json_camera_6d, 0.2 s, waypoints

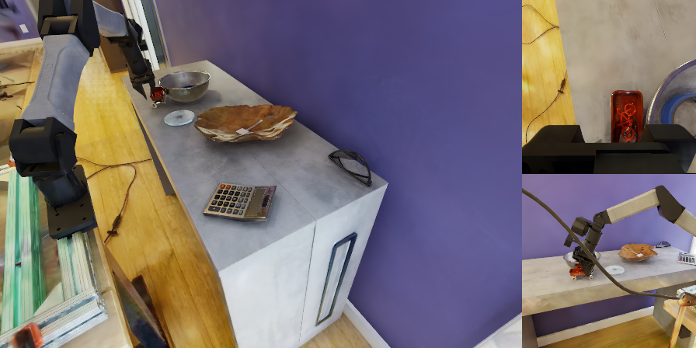R -415 -291 985, -7 41 91, 95 -27 19, 26. Camera 433, -4 -77 -64
{"arm": {"position": [-0.415, -0.291, 0.985], "rotation": [-0.319, -0.874, 0.366, 0.946, -0.267, 0.186], "gripper": 0.026}}

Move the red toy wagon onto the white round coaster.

{"arm": {"position": [-0.416, -0.297, 0.991], "rotation": [-0.315, -0.889, 0.333, 0.947, -0.273, 0.167], "gripper": 0.027}}
